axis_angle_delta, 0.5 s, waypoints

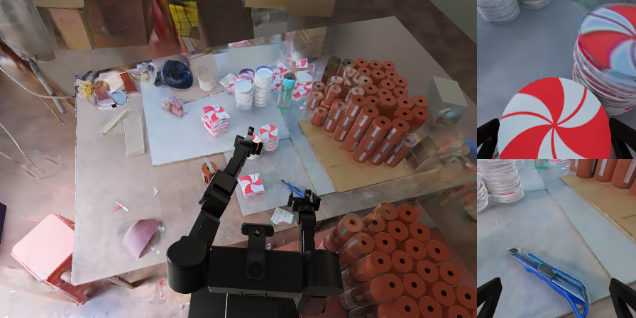R 438 -241 101, 93 -2 -37, -2 -100 0, 99. L 724 19 105, 76 -23 -60, -29 -96 -1, 97. Camera -179 50 1384, 53 2 -85, 6 -100 2

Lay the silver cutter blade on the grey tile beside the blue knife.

left position: 0.4 -0.3 0.7; rotation: -0.34 -0.94 -0.02 3.1; gripper: 10.0
